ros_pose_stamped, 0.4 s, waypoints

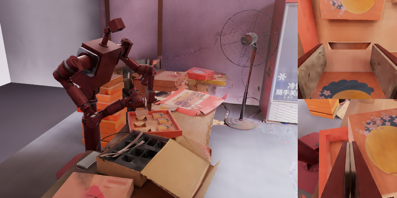R 273 -22 119, -26 67 -70, 94 34 -2, 0. L 356 36 112, -5 -7 -100, 49 -87 3, 45. Camera 977 -1679 846, -32 88 -34, 94 34 0
right_pose: {position: {x: 0.2727, y: -0.0223, z: 0.1190}, orientation: {x: -0.535, y: -0.750, z: -0.216, w: 0.325}}
right_gripper: {position: 0.0000}
left_pose: {position: {x: 0.3563, y: 0.0360, z: 0.1118}, orientation: {x: 0.966, y: 0.254, z: -0.033, w: 0.026}}
left_gripper: {position: 0.0446}

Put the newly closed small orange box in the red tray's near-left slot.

right_pose: {position: {x: 0.2746, y: -0.0238, z: 0.1118}, orientation: {x: -0.536, y: -0.756, z: -0.207, w: 0.314}}
left_pose: {position: {x: 0.3566, y: 0.0341, z: 0.1023}, orientation: {x: 0.966, y: 0.254, z: -0.034, w: 0.042}}
left_gripper: {position: 0.0441}
